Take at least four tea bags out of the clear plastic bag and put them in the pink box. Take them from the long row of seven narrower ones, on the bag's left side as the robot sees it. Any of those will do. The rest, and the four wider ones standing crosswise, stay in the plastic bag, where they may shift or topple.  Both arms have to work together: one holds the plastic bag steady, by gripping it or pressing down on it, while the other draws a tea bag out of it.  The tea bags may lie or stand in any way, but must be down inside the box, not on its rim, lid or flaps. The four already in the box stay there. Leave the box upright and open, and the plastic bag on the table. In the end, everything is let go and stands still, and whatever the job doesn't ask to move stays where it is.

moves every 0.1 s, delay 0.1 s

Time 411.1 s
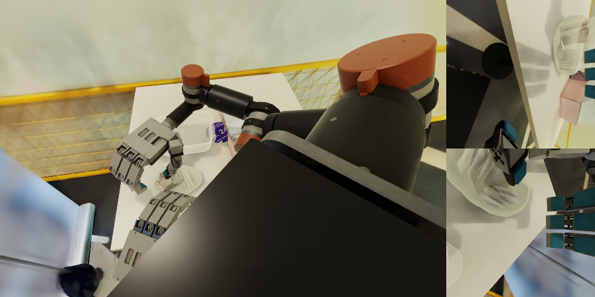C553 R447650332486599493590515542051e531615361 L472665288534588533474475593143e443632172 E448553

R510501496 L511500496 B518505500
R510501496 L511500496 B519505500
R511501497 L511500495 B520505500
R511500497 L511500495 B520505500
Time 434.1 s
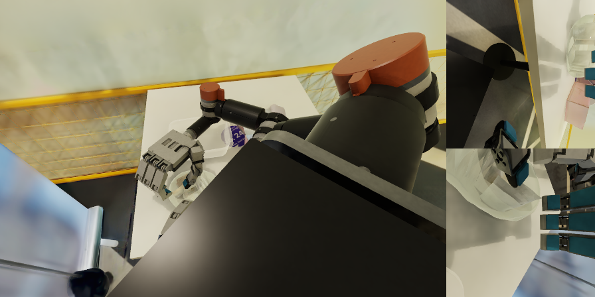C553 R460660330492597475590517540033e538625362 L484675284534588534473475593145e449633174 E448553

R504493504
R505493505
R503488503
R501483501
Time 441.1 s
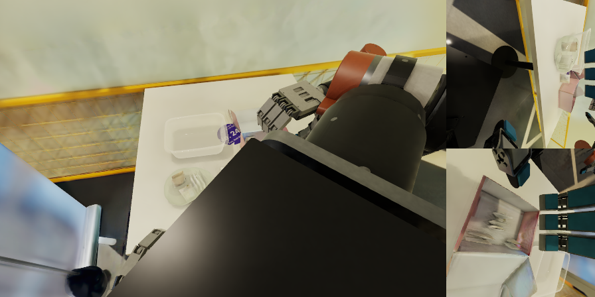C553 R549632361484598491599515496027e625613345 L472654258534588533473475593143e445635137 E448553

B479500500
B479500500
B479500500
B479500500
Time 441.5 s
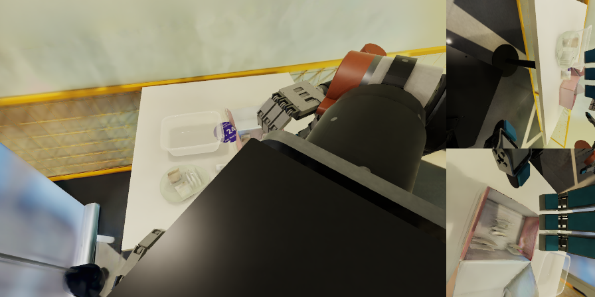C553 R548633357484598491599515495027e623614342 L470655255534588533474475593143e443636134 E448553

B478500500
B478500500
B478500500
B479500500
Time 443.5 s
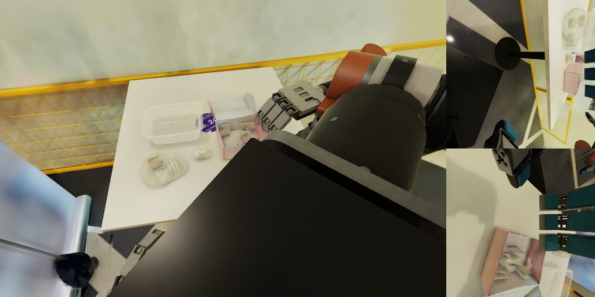C553 R549635359484598491599515495027e625616343 L471657256534588533474475593143e444638135 E448553

B479500500
B479500500
B483500500
B488500500
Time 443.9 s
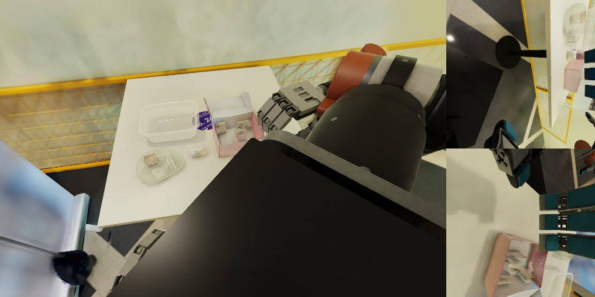C553 R545632359484598491599515495027e621613343 L468653256534588533474475593143e441634135 E448553

B493500500
hold
hold
hold
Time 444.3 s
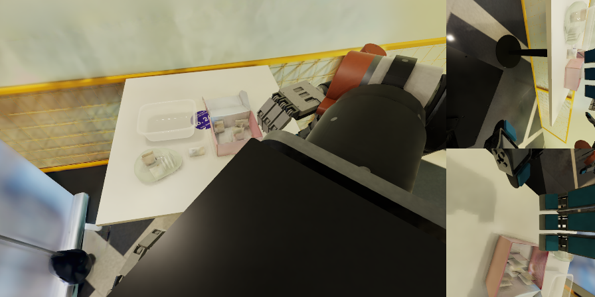C553 R548633357485598491599515496027e623614342 L471655254534588534473475593143e445635132 E448553

hold
R498500500e500501499
R494500502500502501500e499501499
R488500504500503502500e498502500
R482501506500504502500e496503502
R476501508501505503500e494504502
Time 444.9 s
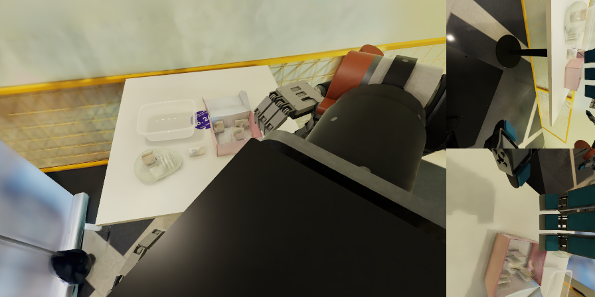C553 R544633358482598491598517493027e622615342 L471655254534588534473475593143e445635132 E448553

R471500509501506504500e493505503
R467500511500507504500e492505504
R464501513501507504500e491506505
R461501514502508504500e489507505
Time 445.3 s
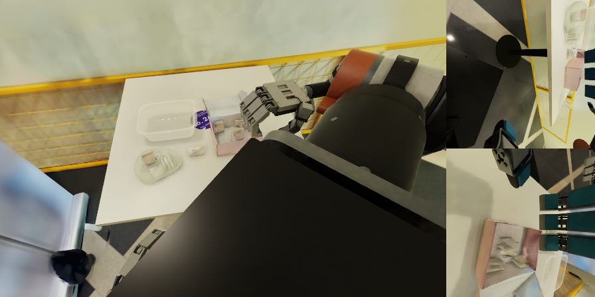C553 R532633362477597494596522484027e620616343 L471655254534588534473475593143e445635132 E448553

R459500515501509505500e489507504
R457500516502510505500e488507504
R456500516502511504500e487507504
R456500516502511504500e486508504
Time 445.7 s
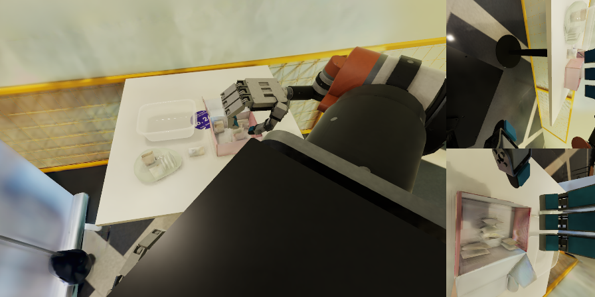C553 R511633371469595502590530469028e614620345 L471655254534588534473475593143e445635132 E448553

R456501517503512503500e485508505
R456501516503512503500e484507505
R458500515503512503500e483507506
R460500515503512502500e482507506
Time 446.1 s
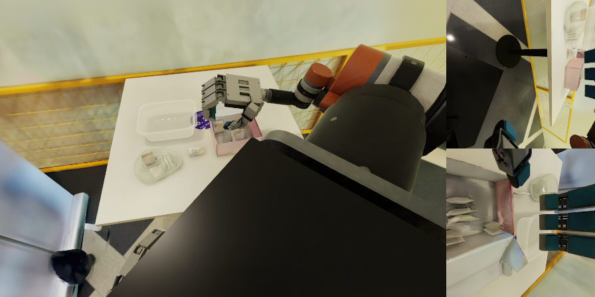C553 R491634379466593513581536453028e607623347 L471655254534588534473475593143e445635132 E448553

R462500513504512501500e481507506
R464500512504512501500e481506505
R467500510504512501500e481506505
R471500509504512500500e481505505
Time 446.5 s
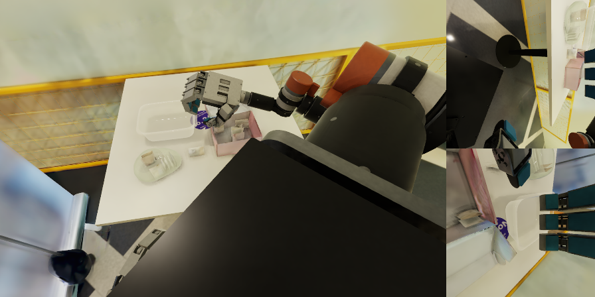C553 R475634386468591526569541441028e599626350 L471655254534588534473475593143e445635132 E448553

R474500507503511499500e481504505
R477499506503511499500e481504505
R480499504504511499500e481504504
R483499503504511498500e482503504
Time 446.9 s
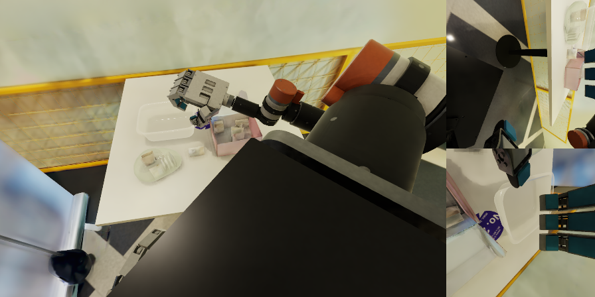C553 R465634389474590535559543432028e592628351 L471655254534588534473475593143e445635132 E448553

R486499501503510498500e482502504
R489499500503509498500e484502503
R492499499503508498500e485502503
R493499498502507498500e486501502
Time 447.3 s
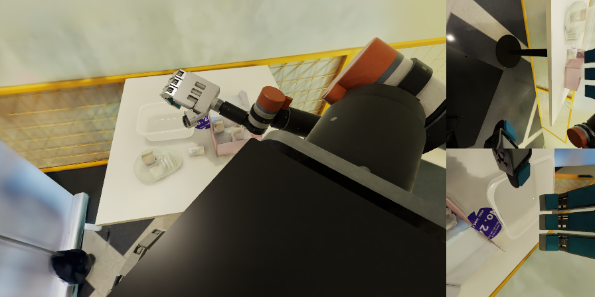C553 R459634391485588544547546425028e584629353 L471655254534588534473475593143e445635132 E448553

R495499498503507498500e486501502
R497499498503507498500e488500502
R498500498502505498500e489500502
R498499497501504499500e492500501
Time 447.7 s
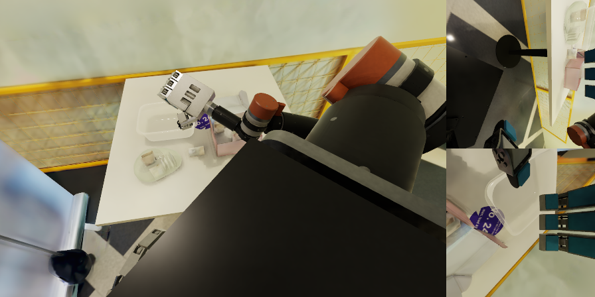C553 R458634391493587549540548422027e578629354 L471655254534588534473475593143e445635132 E448553

R499499498501504499500e493500501
R500500498501502499500e495500500
Re498500500
Re498500500
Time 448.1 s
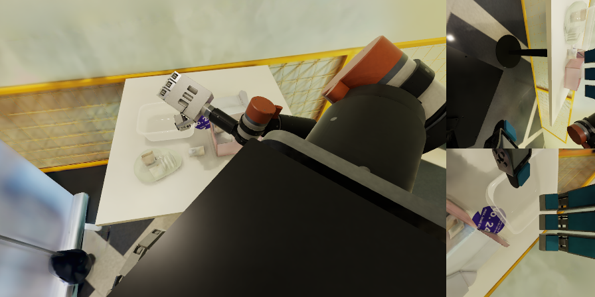C553 R457634390497586551537548421027e576629354 L471655254534588534473475593143e445635132 E448553

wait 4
R501502497501502499500
R503503495501504497500
R505506490501506496500
R506508486503507495500
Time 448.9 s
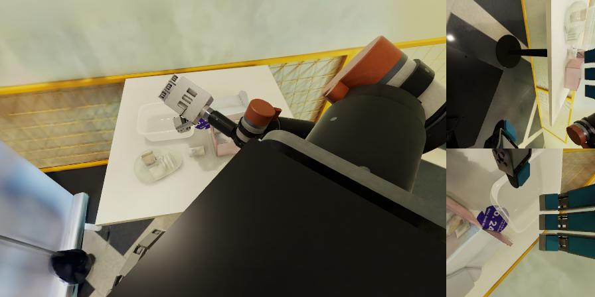C553 R459635389502585552535548420027e574630351 L471655254534588534473475593143e445635132 E448553

R508513481503509493500
R510515478503512493500e484513460
R511516474504513492500e481512453
R512519470504514490500
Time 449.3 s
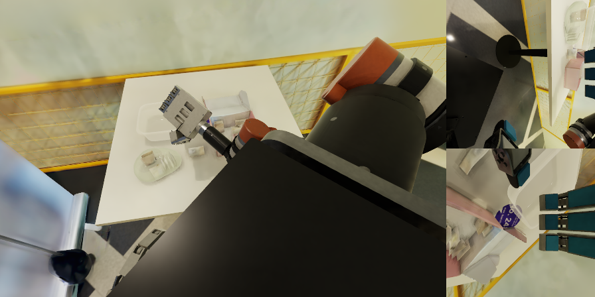C554 R463640381521580556526550418027e568635338 L471655254534588534473475593143e445635132 E448553

R509519473504514491500
R507519478504512492500
R505519485502507494500
R503521490501504497500e491498499
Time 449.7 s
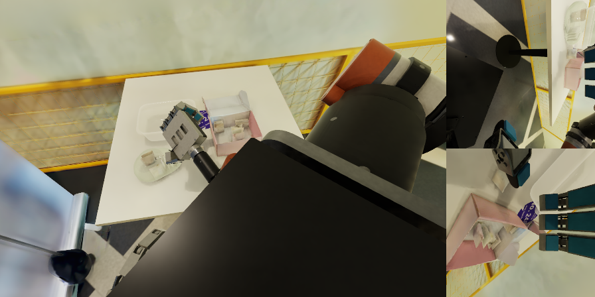C554 R468649372542573555517553417027e560636323 L471655254534588534473475593143e445635132 E448553

R502516494e493498507
R499510497
R500505499
hold
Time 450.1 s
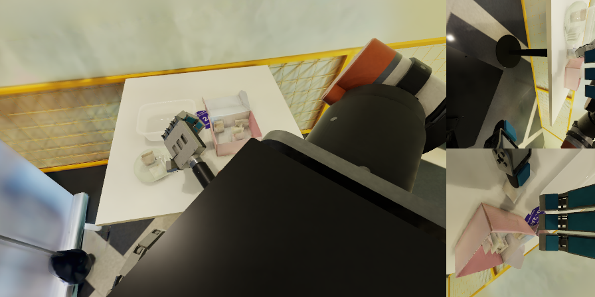C553 R469655369545571554515553417027e557636323 L471655254534588534473475593143e445635132 E448553

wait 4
R499504501
R498508503499499502500
R498510503498499502500
R499512503498499502500
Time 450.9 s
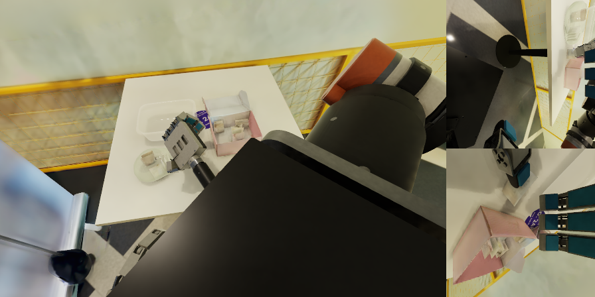C553 R468658370543573554515553416027e557636324 L471655254534588534473475593143e445635132 E448553

R499512502e499499511
R500512501e496498510
R499509501
R500509500
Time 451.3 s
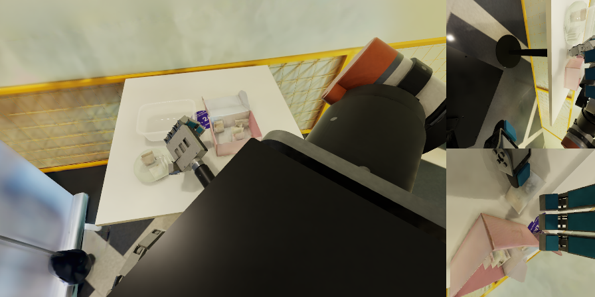C553 R468663370541574553515552416027e557635327 L471655254534588534473475593143e445635132 E448553

R500505500
hold
hold
hold
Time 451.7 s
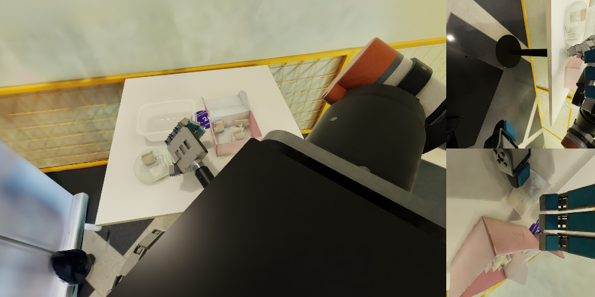C553 R468665370541574553515552416027e557635327 L471655254534588534473475593143e445635132 E448553

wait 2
R500499500500500500492
R500499500500500500492
R500500500500500500488
R500500500500500500488
hold
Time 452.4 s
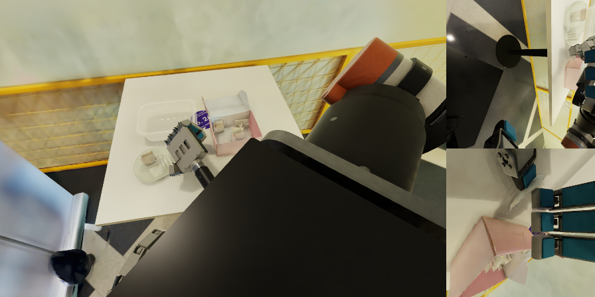C553 R468665370541574553515552416002e557635327 L471655254534588534473475593143e445635132 E448553

R500500500500500500496
hold
hold
hold
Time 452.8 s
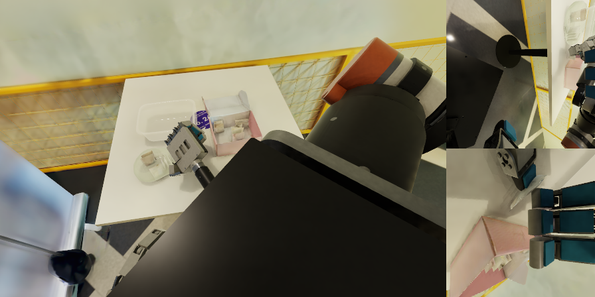C553 R468665370541574553515552416000e557635327 L471655254534588534473475593143e445635132 E448553

hold
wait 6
R500495500
R500491499
R500487499
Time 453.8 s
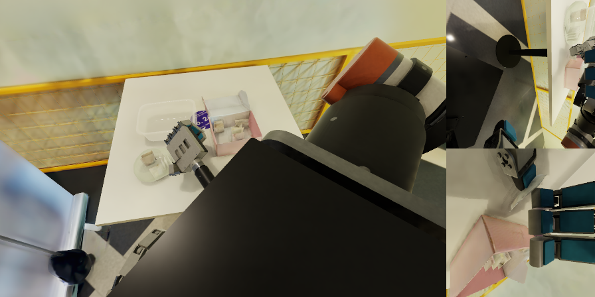C553 R468663370541574553515552416000e557635327 L471655254534588534473475593143e445635132 E448553

R501484498
R502481496
R502478493e498499506
R502474495e497499508
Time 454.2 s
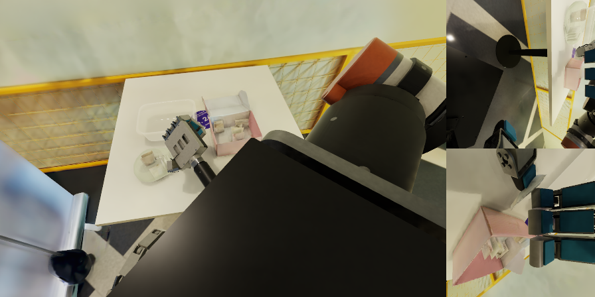C553 R469655369542574553515552416000e557635327 L471655254534588534473475593143e445635132 E448553

R502469498
R502473499
R502478500
R502484500
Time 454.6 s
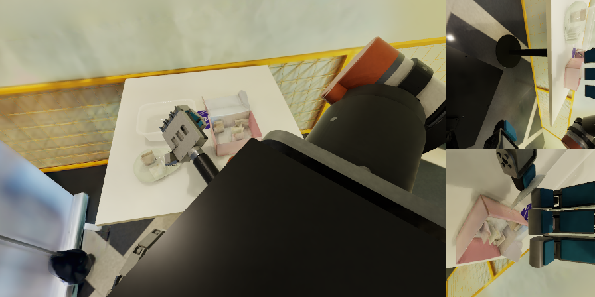C554 R470644368542574553515552416000e557635329 L471655254534588534473475593143e445635132 E448553

R501489500
R500495500
hold
hold
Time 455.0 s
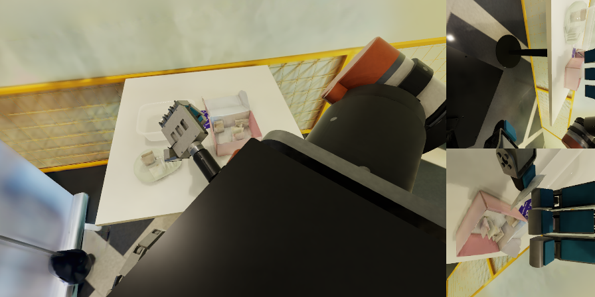C554 R470640368541574553515552416000e556635329 L471655254534588534473475593143e445635132 E448553

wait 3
R502499501500501502500
R505499502500503504500
R509499504499505506500
R512499505498507508500
R516499507498510511500
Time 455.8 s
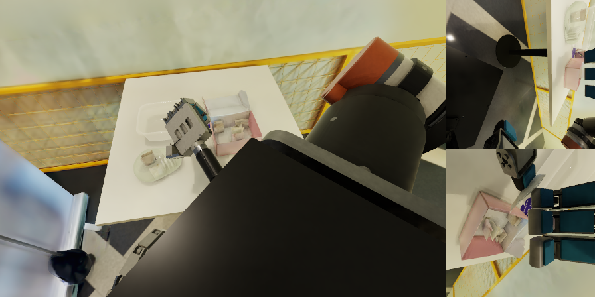C554 R472639369539577550508552415000e557635328 L471655254534588534473475593143e445635132 E448553

R519498508498511514500
R520497508497511515500
R521498509497512515500
R522499510497513515500e502500501
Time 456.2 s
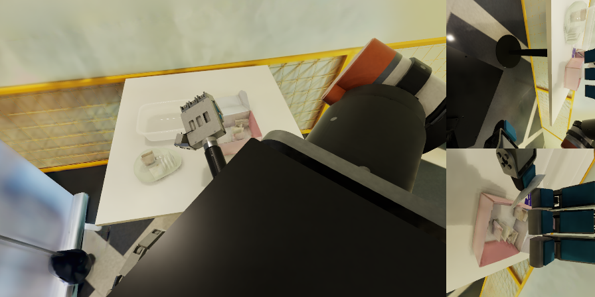C554 R481638373527588540479546414000e559636326 L471655254534588534473475593143e445635132 E448553

R523499510497513515500e502500502
R524498511498512515500
R526500512497512515500
R528502513497513516500
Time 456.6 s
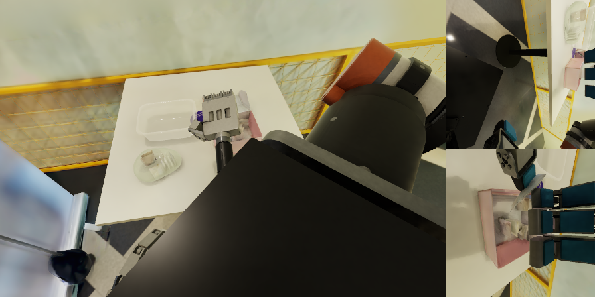C554 R492637378512594532453533418000e561636325 L471655254534588534473475593143e445635132 E448553

R528502513497513516500
R523511511497510513500
R518520509498509510500
R510526506499505505500
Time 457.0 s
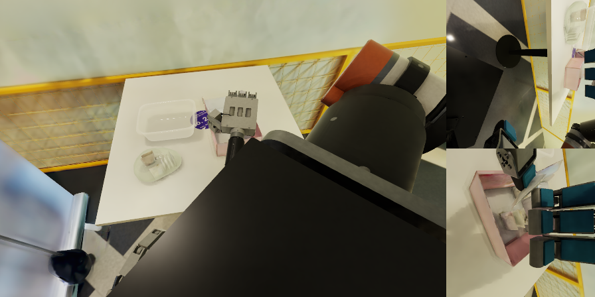C554 R501640383496596527435517426000e564636325 L471655254534588534473475593143e445635132 E448553

R501530503500502502500
R501525502
R500518502e499499507
R500514503e499499508
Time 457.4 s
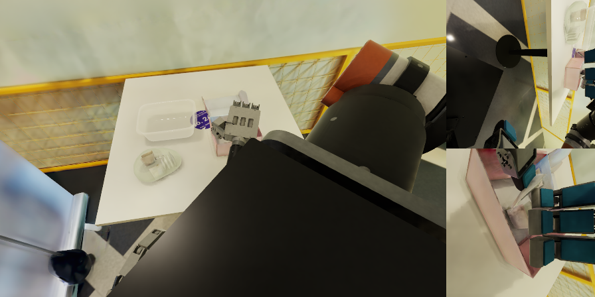C553 R504652385492596526430513430000e565637325 L471655254534588534473475593143e445635132 E448553

R499510504
R500506502
hold
hold
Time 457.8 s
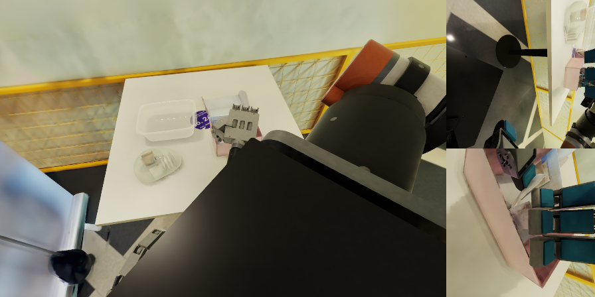C553 R504656386492596526430513430000e565636326 L471655254534588534473475593143e445635132 E448553

hold
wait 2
R500500500500500500522
R500500500500500500522
R500500500500500500516
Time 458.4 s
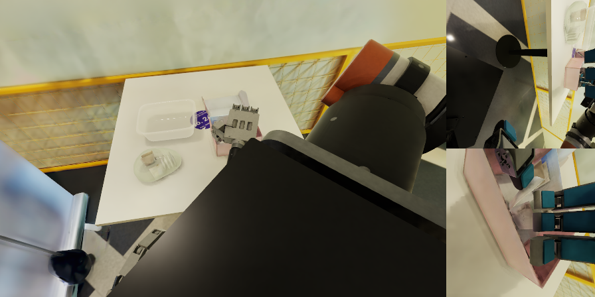C553 R503656386492596526430513430007e565636326 L471655254534588534473475593143e445635132 E448553

R500500500500500500509
R500500500500500500509
R500500500500500500509
R500500500500500500509
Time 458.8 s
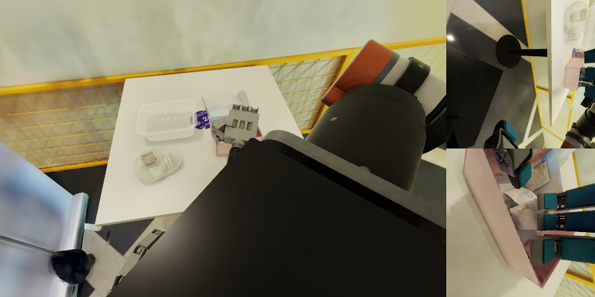C553 R503656386492596526430513430011e565636326 L471655254534588534473475593143e445635132 E448553

R500500500500500500509
R500500500500500500509
R500500500500500500509
R500500500500500500509
R500500500500500500509
R500495498500500500509
R501491497500500500509
R500485496500500500506
R500479496
